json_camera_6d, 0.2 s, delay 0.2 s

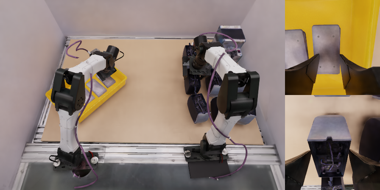R 269 -97 896, 2 20 98, 100 1 -2, 83. L -215 -113 980, -40 3 92, 70 -63 33, 43. Camera 842, -1 -47 -88
{"right": {"position": [0.269, -0.097, 0.896], "rotation": [0.015, -0.979, 0.203, 1.000, 0.011, -0.022], "gripper": 0.083}, "left": {"position": [-0.215, -0.113, 0.980], "rotation": [-0.591, -0.774, -0.228, 0.703, -0.633, 0.325], "gripper": 0.043}}

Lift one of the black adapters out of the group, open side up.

{"right": {"position": [0.269, -0.097, 0.896], "rotation": [0.016, -0.979, 0.203, 1.000, 0.012, -0.023], "gripper": 0.082}, "left": {"position": [-0.216, -0.112, 0.976], "rotation": [-0.587, -0.780, -0.218, 0.703, -0.624, 0.342], "gripper": 0.042}}
